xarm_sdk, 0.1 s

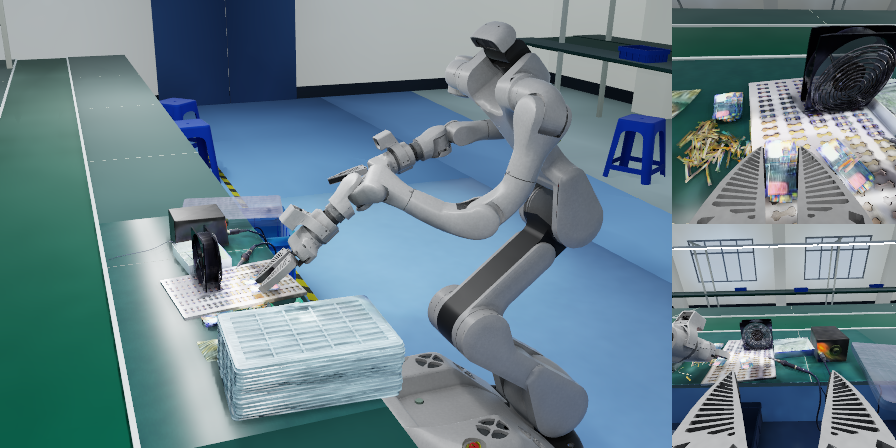R 348 -249 195, 95 2 -32, 1 -100 -3, 119. L 648 0 41, 74 -6 -67, -8 -100 1, 43. Camera 1061 1690 833, -32 -88 -34, -94 34 0
right.set_servo_cartesian([348.2, -249.5, 195.5, -174.8, -71.2, -4.4])
right.set_gripper_position(843)
left.set_servo_cartesian([647.9, -0.3, 41.3, 179.4, -47.9, -4.0])
left.set_gripper_position(302)

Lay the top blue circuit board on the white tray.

left.set_servo_cartesian([646.0, 2.2, 35.3, 180.1, -48.0, -5.5])
left.set_gripper_position(271)
